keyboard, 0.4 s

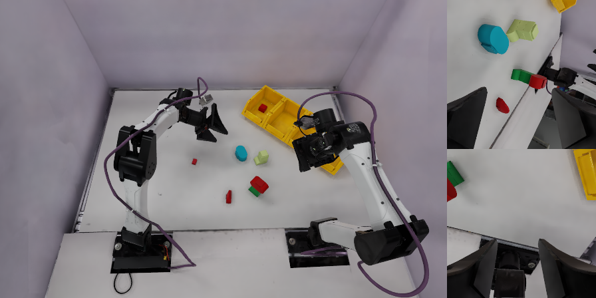R 290 722 374, -10 94 31, 94 -2 35, 48. L -7 795 542, 86 51 2, 50 -85 -13, 82. Camera 931, 1 86 51, 100 -1 0

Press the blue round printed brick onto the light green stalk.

R> x1 L> d13 f3 s6 i11 e9 j7
